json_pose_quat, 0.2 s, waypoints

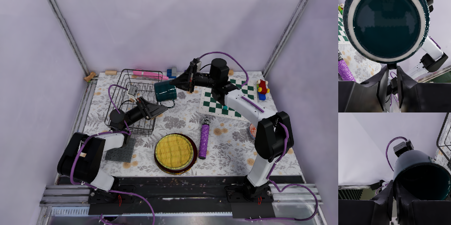R 367 33 339, 22 98 -4, 0 -4 -100, 6. L 292 71 266, 44 -86 25, -50 0 86, 13. Camera -185 50 917, 57 0 -82, -1 -100 0
{"right": {"position": [0.367, 0.033, 0.339], "rotation": [0.689, -0.716, 0.077, -0.077], "gripper": 0.006}, "left": {"position": [0.292, 0.071, 0.266], "rotation": [0.706, 0.612, 0.000, 0.357], "gripper": 0.013}}

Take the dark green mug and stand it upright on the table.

{"right": {"position": [0.368, 0.033, 0.341], "rotation": [0.690, -0.715, 0.083, -0.077], "gripper": 0.000}, "left": {"position": [0.291, 0.070, 0.264], "rotation": [0.704, 0.617, -0.001, 0.352], "gripper": 0.000}}
